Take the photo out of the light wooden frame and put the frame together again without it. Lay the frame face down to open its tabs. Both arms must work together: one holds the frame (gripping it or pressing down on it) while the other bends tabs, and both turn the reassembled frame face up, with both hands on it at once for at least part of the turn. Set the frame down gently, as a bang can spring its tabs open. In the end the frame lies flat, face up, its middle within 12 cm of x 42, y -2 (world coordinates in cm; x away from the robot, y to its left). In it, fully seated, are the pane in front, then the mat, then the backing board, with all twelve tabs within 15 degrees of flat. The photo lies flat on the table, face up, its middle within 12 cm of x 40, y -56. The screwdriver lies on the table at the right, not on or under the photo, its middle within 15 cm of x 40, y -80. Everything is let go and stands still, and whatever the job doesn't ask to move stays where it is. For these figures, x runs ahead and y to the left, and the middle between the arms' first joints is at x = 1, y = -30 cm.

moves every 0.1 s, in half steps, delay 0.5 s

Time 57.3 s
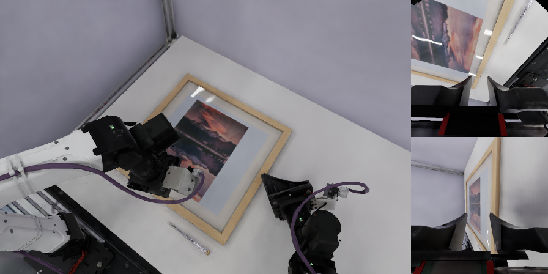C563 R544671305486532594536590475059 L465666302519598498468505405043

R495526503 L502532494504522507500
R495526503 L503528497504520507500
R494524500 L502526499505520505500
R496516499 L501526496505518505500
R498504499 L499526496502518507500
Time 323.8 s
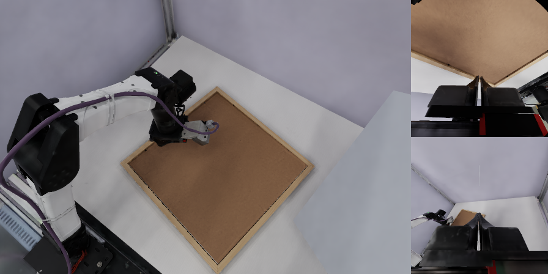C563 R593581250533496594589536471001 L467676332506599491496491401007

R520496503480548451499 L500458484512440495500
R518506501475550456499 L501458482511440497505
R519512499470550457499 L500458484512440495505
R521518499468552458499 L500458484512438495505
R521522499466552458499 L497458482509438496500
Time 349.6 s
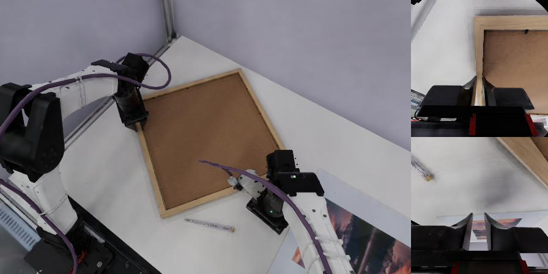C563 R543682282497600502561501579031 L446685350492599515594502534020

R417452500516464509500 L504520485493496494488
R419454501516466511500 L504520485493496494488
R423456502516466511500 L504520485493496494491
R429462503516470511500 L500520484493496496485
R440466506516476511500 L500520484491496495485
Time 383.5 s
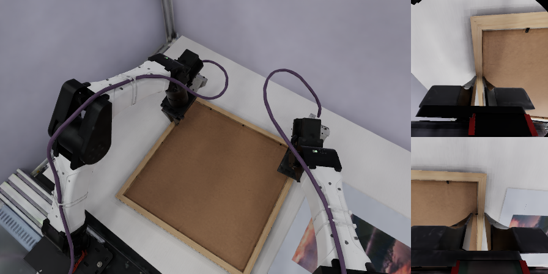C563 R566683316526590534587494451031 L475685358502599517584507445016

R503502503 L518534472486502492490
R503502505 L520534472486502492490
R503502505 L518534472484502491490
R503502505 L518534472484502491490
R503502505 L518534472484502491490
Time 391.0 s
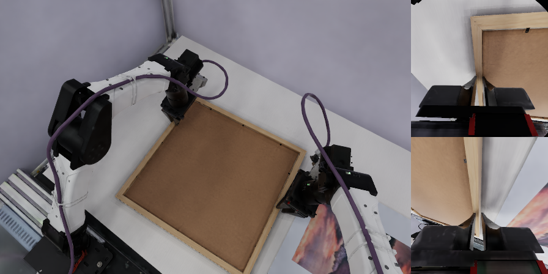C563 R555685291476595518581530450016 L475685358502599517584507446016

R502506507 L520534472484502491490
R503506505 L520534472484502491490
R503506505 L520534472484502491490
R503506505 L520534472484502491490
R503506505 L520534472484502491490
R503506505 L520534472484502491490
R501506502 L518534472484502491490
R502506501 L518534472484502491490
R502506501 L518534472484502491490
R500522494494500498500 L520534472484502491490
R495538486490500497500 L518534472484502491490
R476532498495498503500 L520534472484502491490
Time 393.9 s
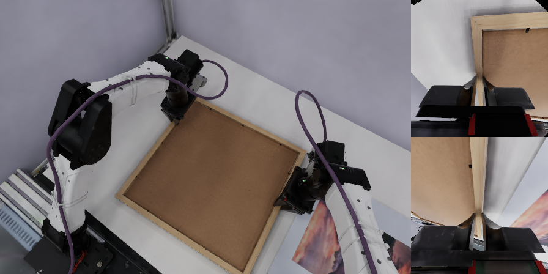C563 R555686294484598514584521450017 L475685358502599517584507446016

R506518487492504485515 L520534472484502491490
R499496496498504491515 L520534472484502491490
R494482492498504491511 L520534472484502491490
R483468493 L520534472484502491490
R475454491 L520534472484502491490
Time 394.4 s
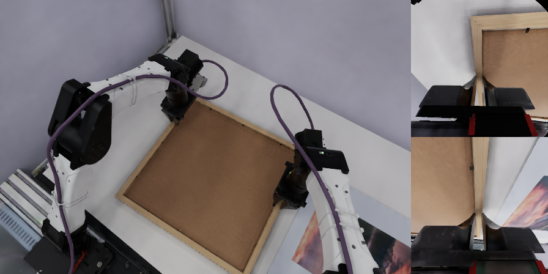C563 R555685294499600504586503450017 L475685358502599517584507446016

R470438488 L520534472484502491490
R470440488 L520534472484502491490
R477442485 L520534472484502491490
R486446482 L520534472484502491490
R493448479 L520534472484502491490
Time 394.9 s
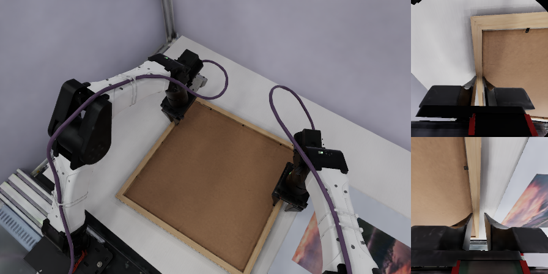C563 R556685293503600503586499449031 L475685358502599517584507446016

R493448479 L520534472484502491490
R493446479 L520534472484502491490
R495450482 L520534472484502491490
R495454486 L520534472484502491490
R496468493 L520534472484502491490
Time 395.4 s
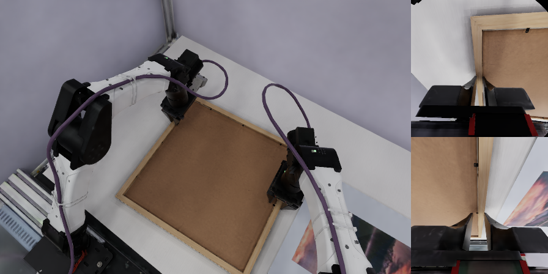C563 R553684294503600504586499449031 L475685358502599517584507446016

R498488493 L520534472484502491490
R500508494 L520534472484502491490
R499514496 L520534472484502491490
R501514498 L520534472484502491490
R501514498 L520534472484502491490
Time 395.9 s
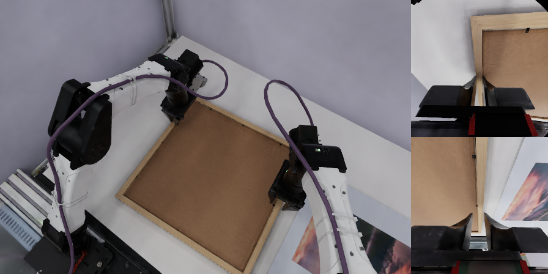C563 R552676292504600505585499448031 L475685358502599517584507446016

R501514498 L520534472484502491490
R501514498 L520534472484502491490
R501514498 L520534472484502491490
R501514498 L520534472484502491490
R501512498 L520534472484502491490
R501512498 L520534472484502491490
R501512498 L520534472484502491490
R500512500 L520534472484502491490
R499510502 L520534472484502491490
R501506502 L518534472484502491490
R501504502 L520534472484502491490
L518534472484502491490
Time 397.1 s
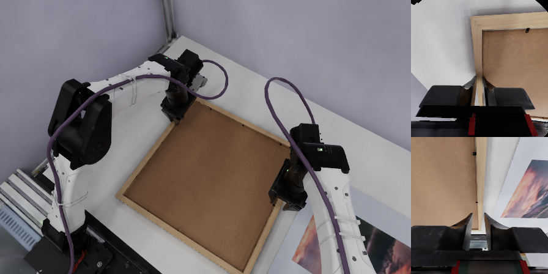C563 R552676291504600504585498448031 L475685358502599517584507446016

L520534472484502491490
L520534472484502491490
L520534472484502491490
R488488474506500508500 L520534472484502491490
R476478450512500516500 L520534472484502491490
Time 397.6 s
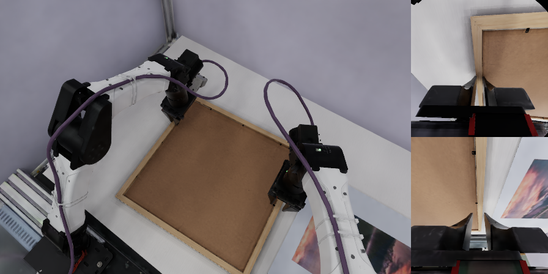C563 R552677292504600503585498448031 L475685358502599517584507446016

R468462433517500521500 L520534472484502491490
R462438448534500528500 L520534472484502491490
R461436469545500531500 L520534472484502491490
R463458467543502531500 L520534472484502491490
R473474484534500526500 L520534472484502491490
R476484496529500522500 L520534472484502491490
R478486504528500520500 L520534472484502491490
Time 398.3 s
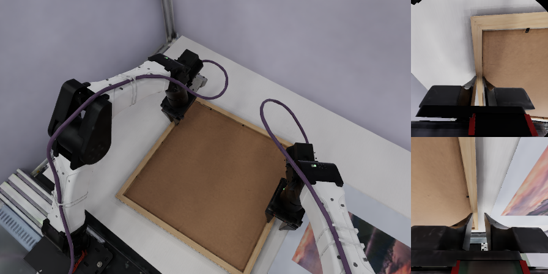C563 R548679277497600501585503448031 L475685358502599517584507446016

R478488496524500517500 L520534472484502491490
R480482497525500515500 L520534472484502491490
R484476504523500513500 L520534472484502491490
R487474509523500513500 L520534472484502491490
R489474509522500512500 L520534472484502491490
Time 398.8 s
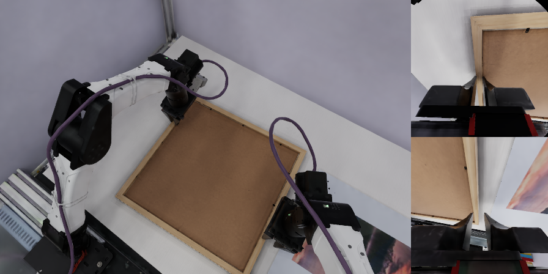C563 R544681269486598511583518448031 L475685358502599517584507446016

R488476505520500512500 L520534472484502491490
R489476503518500511500 L520534472484502491490
R488476505518500511500 L520534472484502491490
R491472510516500511500 L520534472484502491490
R492470512514500510500 L520534472484502491490
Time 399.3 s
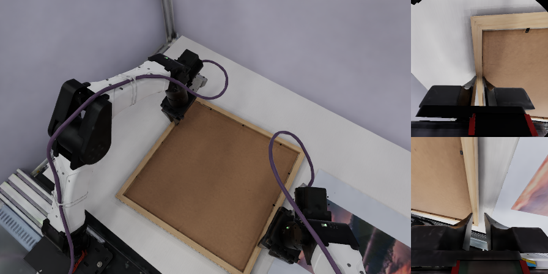C563 R542683265482597516583524449031 L475685358502599517584507446016

R496468515514500508500 L520534472484502491490
R496468514514500508500 L520534472484502491490
R496470514512500508500 L520534472484502491490
R494470513512500508500 L520534472484502491490
R495472511511500505500 L520534472484502491490
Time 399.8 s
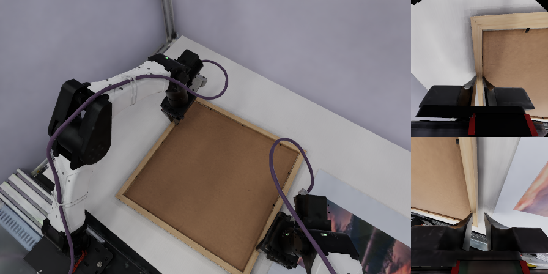C563 R541684264480596518582527449031 L475685358502599517584507446016

R496480507507500504500 L520534472484502491490
R497492503 L520534472484502491490
L520534472484502491490
R500504500 L520534472484502491490
R500504500 L520534472484502491490
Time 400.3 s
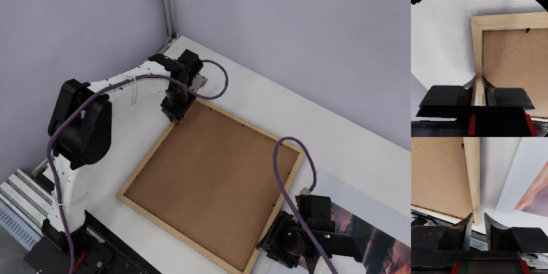C563 R540681265477595523581531450031 L475685358502599517584507446016

R500504500 L520534472484502491490
R500504500 L520534472484502491490
R502504501 L520534472484502491490
R500504500 L520534472484502491490
R502504501 L520534472484502491490
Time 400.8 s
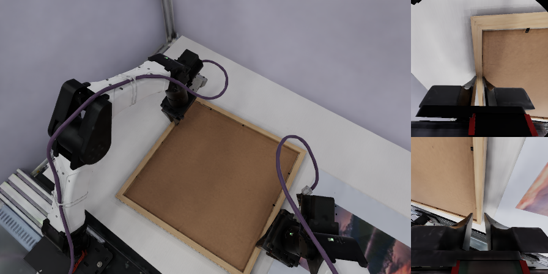C563 R540680265476594524581533451031 L475685358502599517584507446016

R500504500 L520534472484502491490
R502504501 L518534472484502491490
R502504501 L520534472484502491490
R500504500 L520534472484502491490
L520534472484502491490
L520534472484502491490
L520534472484502491490
L520534472484502491490
L520534472484502491490
L520534472484502491490
R500504500501498498485 L520534472484502491490
R501508498499498498485 L520534472484502491490
R501516498497498497489 L520534472484502491490
R501520498 L520534472484502491490
R502518501497498497500 L520534472484502491490
R502518501 L520534472484502491490
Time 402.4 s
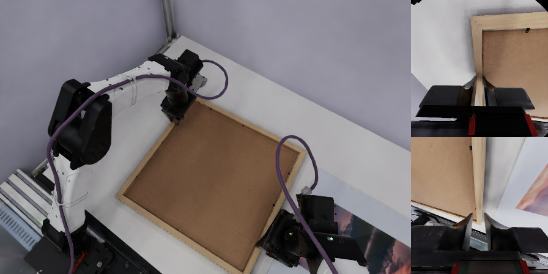C563 R540681265476594523581533451022 L475685358502599517584507446016

R502520501496496499500 L520534472484502491490
R502514501 L520534472484502491490
R502514501 L520534472484502491490
R501510502 L520534472484502491490
R501508504 L520534472484502491490
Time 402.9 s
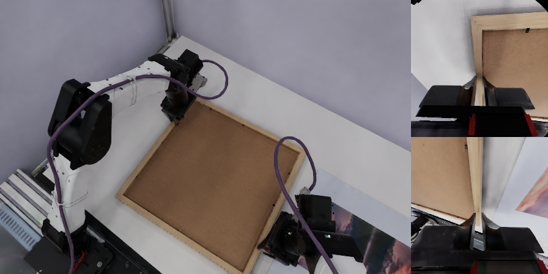C563 R540684265476595521581531450016 L475685358502599517584507446016

R501508504 L520534472484502491490
R501508504 L520534472484502491490
R501508504 L520534472484502491490
R501508504 L520534472484502491490
R501508502 L520534472484502491490
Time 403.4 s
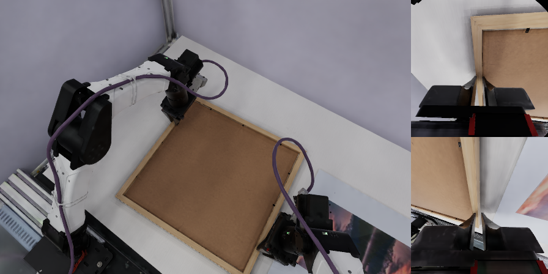C563 R540685265476595519581530450016 L475685358502599517584507446016

R501508502 L520534472484502491490
R501508502 L520534472484502491490
R501508502 L520534472484502491490
R501518496497498495500 L520534472484502491490
R501528490493498494500 L520534472484502491490
R485520502498498499500 L520534472484502491490
R469514516505496505500 L520534472484502491490
R458510526508496510500 L520534472484502491490
R451504534513494512500 L520534472484502491490
R449500534514494516500 L520534472484502491490
R449498534515496521500 L520534472484502491490
R452498532515496521500 L520534472484502491490
R452498532516496519500 L520534472484502491490
R468510518505498505500 L520534472484502491490
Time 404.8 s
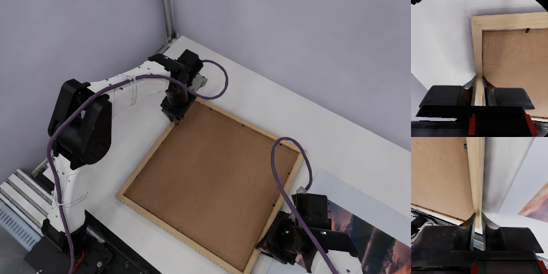C563 R538685266475595520581532452016 L475685358502599517584507446016

R486520505496500493500 L520534472484502491490
R491522502487502480500 L520534472484502491490
R497524497478502467500 L520534472484502491490
R503522490472502459500 L520534472484502491490
R511524482469504454500 L520534472484502491490
R514526481472506457500 L520534472484502491490
R518528480474506460500 L520534472484502491490
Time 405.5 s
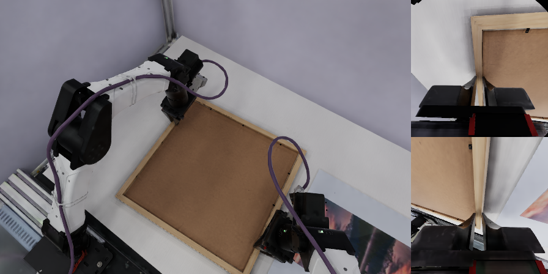C563 R538686266478596518583528452017 L475685358502599517584507446016

R518528480480508468500 L520534472484502491490
R517530482484508477500 L520534472484502491490
R511514491494508486514 L520534472484502491490
R502498501498506491515 L520534472484502491490
R497484497500506492511 L520534472484502491490
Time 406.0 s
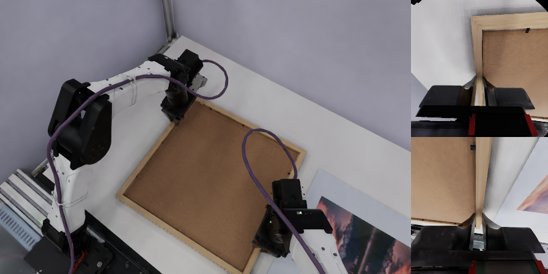C563 R538685267496600506587506452017 L475685358502599517584507446016

R486470496503506497500 L520534472484502491490
R479456494503506497500 L520534472484502491490
R474440489502506499500 L520534472484502491490
R482442489501506498500 L520534472484502491490
R493446488501506498500 L520534472484502491490
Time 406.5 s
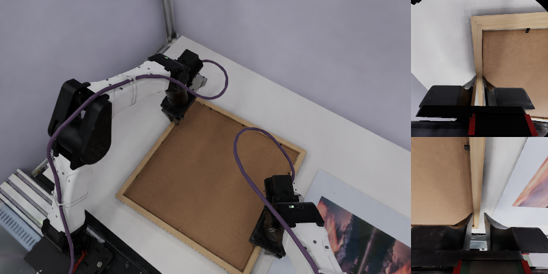C563 R539685266503600502587498451031 L475685358502599517584507446016

R499454487501506498500 L520534472484502491490
R500458485501506498500 L520534472484502491490
R499460487502506499500 L520534472484502491490
R501460490502506499500 L520534472484502491490
R500462492503504497500 L520534472484502491490
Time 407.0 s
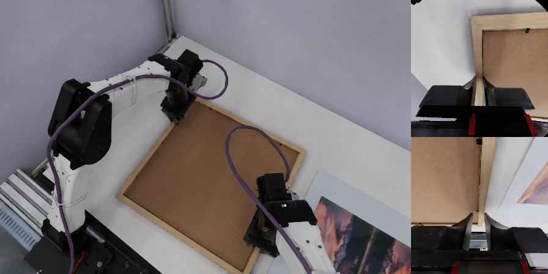C563 R536683266503600503587498451031 L475685358502599517584507446016

R500474494 L520534472484502491490
R500492494 L520534472484502491490
R502504494 L520534472484502491490
R503508497 L520534472484502491490
R502508499 L520534472484502491490
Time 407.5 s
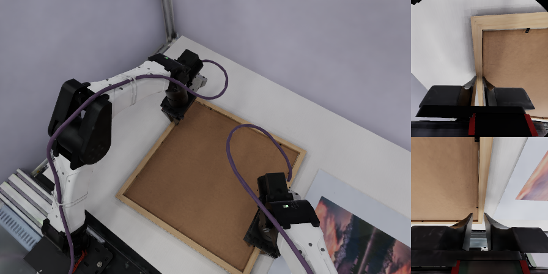C563 R536678265504600504586499449031 L475685358502599517584507446016

R502508501 L520534472484502491490
R500508500 L520534472484502491490
R500508500 L520534472484502491490
R500508500 L520534472484502491490
R500508500 L520534472484502491490
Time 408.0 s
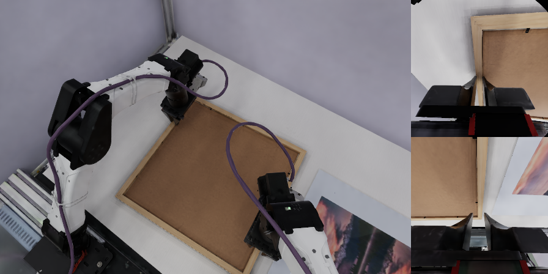C563 R536676265505600503586497449031 L475685358502599517584507446016

R500506500 L520534472484502491490
R500506500 L520534472484502491490
R500506500 L520534472484502491490
R500506500 L520534472484502491490
R500506500 L520534472484502491490
R500506500 L520534472484502491490
R500504500 L520534472484502491490
L520534472484502491490
L520534472484502491490
L520534472484502491490
R491486495501486498500 L520534472484502491490
R479472492502470494500 L520534472484502491490
R472458490505456491500 L520534472484502491490
R466444489505448489500 L520534472484502491490
R471434492508446488500 L520534472484502491490
R476426496509446488500 L520534472484502491490
R478434496511446489500 L520534472484502491490
